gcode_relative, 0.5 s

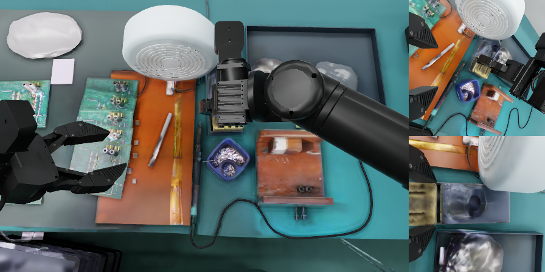R 544 -56 56, 26 1 -97, 4 -100 0, 68. L 406 153 203, 34 -57 -75, -86 -51 0, 60. Camera 273 -3 753, 28 0 -96, 1 -100 1

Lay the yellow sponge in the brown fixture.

T1 G91 G1 X-13.9 Y-8.1 Z33.9 A0.0 B0.0 C0.0 S63.9
T2 G91 G1 X0.0 Y0.0 Z0.0 A0.0 B0.0 C0.0 S60.0
